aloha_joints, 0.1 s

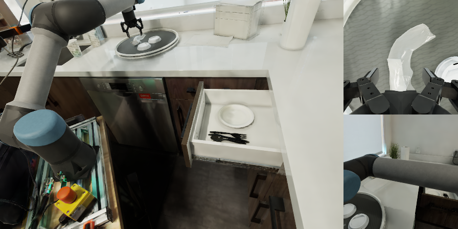R joints -200 -35 36 -98 -87 -24, 867 -151 81, 13 2 -99, 8 -100 -1, 75. Camera -351 -446 420, 73 10 -67, -1 -99 -16
[-3.484, -0.612, 0.629, -1.705, -1.512, -0.421, 0.88]

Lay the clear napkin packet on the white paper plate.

[-3.483, -0.621, 0.666, -1.742, -1.509, -0.422, 0.88]
